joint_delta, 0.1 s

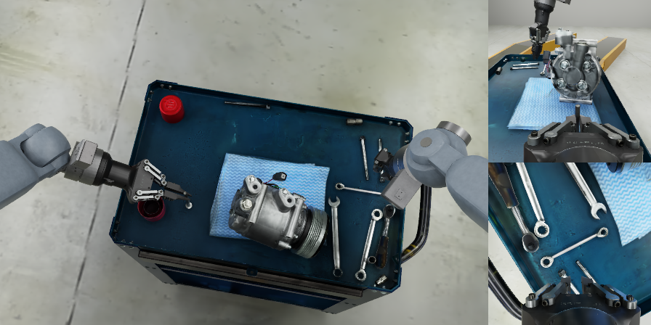R joints -130 -48 71 91 -6 16 -37, 542 -234 44, 22 11 -97, 42 89 20, 16. L joints 153 27 -82 -83 -67 -31 57, 403 163 80, -3 -91 -41, -100 3 0, 7. Camera 129 -8 1160, 32 6 -94, 18 -98 0

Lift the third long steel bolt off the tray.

R502505493504457518524501 L500500500500500500500495
